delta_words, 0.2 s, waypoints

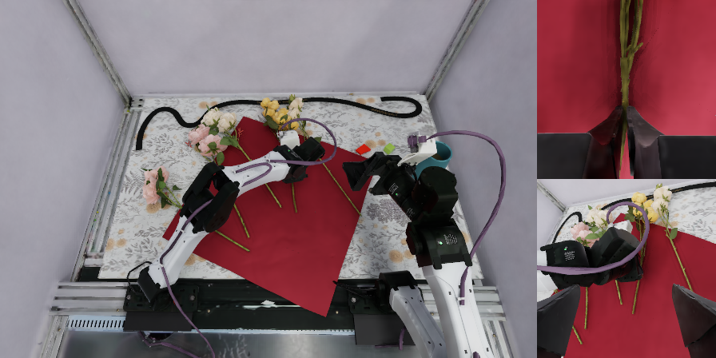R 204 638 400, -38 18 91, 86 43 28, 87. L 52 930 546, -5 81 59, 98 -6 17, 5. Camera 950, -2 87 50, 100 3 0

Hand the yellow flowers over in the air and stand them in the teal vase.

R left 22 up 38 away 6 tipaway 7 ccw 10 close 10 L up 69 near 9 tipnear 3 cw 3 tipright 5 close 5
